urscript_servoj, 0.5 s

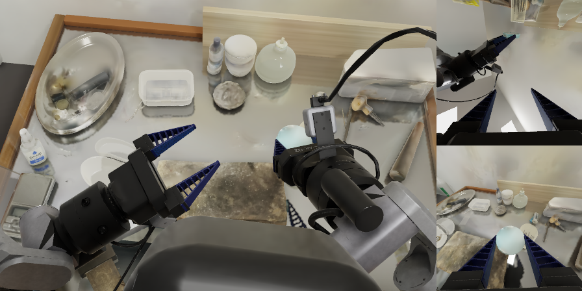R joints -33 -42 21 -133 -24 76 -55, 484 -113 136, 82 31 -48, 35 -94 -1, 60. L joints -63 72 -97 -117 -100 58 99, 399 39 216, 55 -79 26, 84 53 -14, 81. Camera 2 -4 851, 54 2 -84, 9 -100 3
servoj([-0.5751, -0.7258, 0.3610, -2.3267, -0.4153, 1.3255, -0.9546]) # right
rq_move(107) # right
servoj([-1.1056, 1.2493, -1.6876, -2.0441, -1.7506, 1.0194, 1.7294]) # left
rq_move(56) # left

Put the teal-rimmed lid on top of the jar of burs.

servoj([-0.5734, -0.7659, 0.3196, -2.1762, -0.4970, 1.1795, -1.0400]) # right
rq_move(135) # right
servoj([-1.1046, 1.2494, -1.6865, -2.0441, -1.7519, 1.0188, 1.7291]) # left
